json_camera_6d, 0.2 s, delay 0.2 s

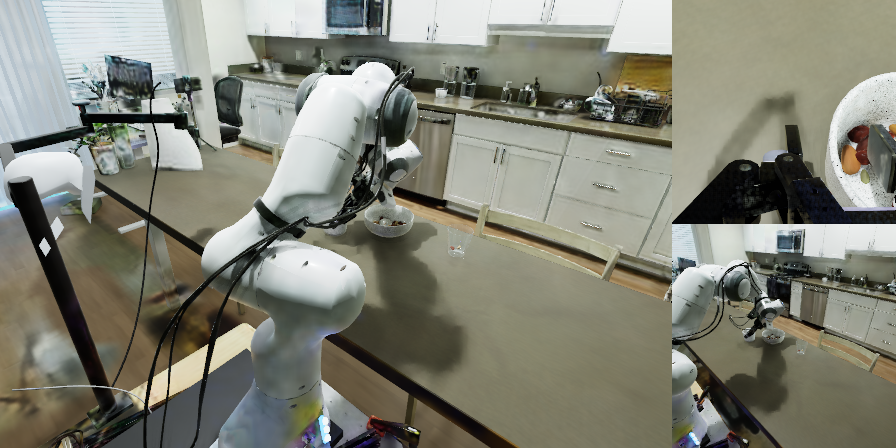R -9 -8 1229, -71 60 36, 5 -47 88, 44. Camera 640, 0 -88 -48
{"arm": {"position": [-0.009, -0.008, 1.229], "rotation": [-0.701, -0.645, -0.303, 0.048, -0.467, 0.883], "gripper": 0.044}}

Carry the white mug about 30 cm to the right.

{"arm": {"position": [-0.009, -0.010, 1.225], "rotation": [-0.704, -0.642, -0.304, 0.047, -0.470, 0.882], "gripper": 0.044}}
